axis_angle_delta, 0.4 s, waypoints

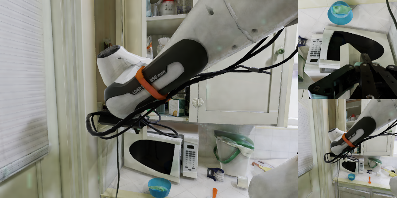R 499 126 373, 38 -46 -80, 76 65 -1, 0. Camera -64 418 568, 85 -52 -11, -52 -85 1

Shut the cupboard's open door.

position: -0.9 -6.9 0.6; rotation: -0.30 -0.32 0.90 3.8; gripper: 0.0
